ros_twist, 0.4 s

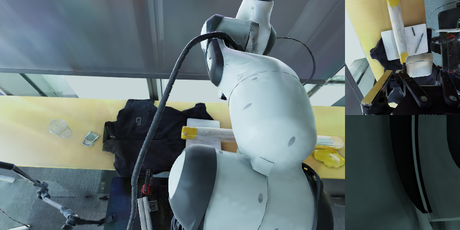R 608 -168 420, -16 4 -99, -97 18 16, 52. Camera 145 13 1029, 50 3 -87, 6 -100 0

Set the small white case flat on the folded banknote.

twist: {linear: {x: -0.001, y: 0.113, z: -0.041}, angular: {x: -0.01, y: -0.03, z: -0.06}}
gripper: {position: 0.013}
